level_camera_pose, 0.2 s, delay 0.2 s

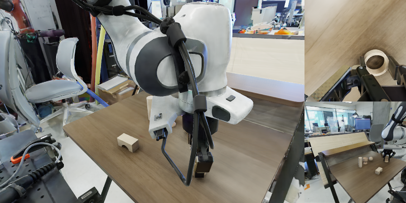R 85 339 319, 0 100 0, 4 0 100, 40. Camera 355, -3 44 90, 100 7 0
R521585330500600500504500600040

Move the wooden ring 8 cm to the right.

R521585330500600500504500600076
